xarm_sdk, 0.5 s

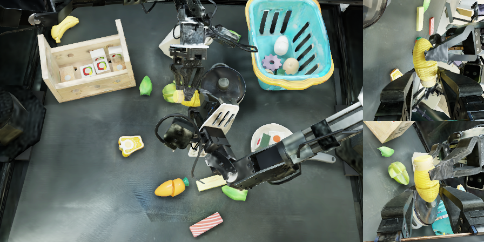R 34 -17 136, 87 36 -34, 47 -41 78, 34. L 36 12 151, -80 -7 -59, -55 -30 78, 33. Camera -298 15 826, 37 0 -93, 4 -100 2
right.set_servo_cartesian([33.9, -16.5, 136.2, 113.3, -31.6, 99.5])
right.set_gripper_position(474)
left.set_servo_cartesian([36.2, 11.7, 151.2, 127.2, 11.4, -76.3])
left.set_gripper_position(457)

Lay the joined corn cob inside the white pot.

right.set_servo_cartesian([33.7, -14.4, 137.6, 113.3, -31.9, 99.9])
right.set_gripper_position(0)
left.set_servo_cartesian([36.2, 9.8, 152.4, 127.2, 11.4, -76.3])
left.set_gripper_position(686)
